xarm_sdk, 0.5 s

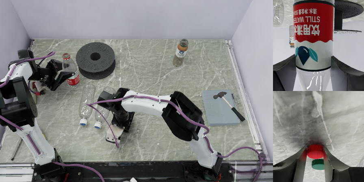R 239 37 13, 0 -1 -100, 29 96 -1, 30. L 438 299 116, 40 -60 -69, 83 56 -1, 54. Camera -176 13 948, 52 -3 -86, -2 -100 2
right.set_servo_cartesian([239.2, 37.4, 12.8, -179.7, 0.0, 163.4])
right.set_gripper_position(290)
left.set_servo_cartesian([438.2, 299.4, 116.0, -179.1, 46.2, 124.6])
left.set_gripper_position(517)

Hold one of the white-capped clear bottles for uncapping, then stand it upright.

right.set_servo_cartesian([239.3, 36.6, 14.4, -179.6, 0.4, 163.4])
right.set_gripper_position(539)
left.set_servo_cartesian([437.5, 299.4, 115.8, -179.8, 46.0, 124.2])
left.set_gripper_position(848)
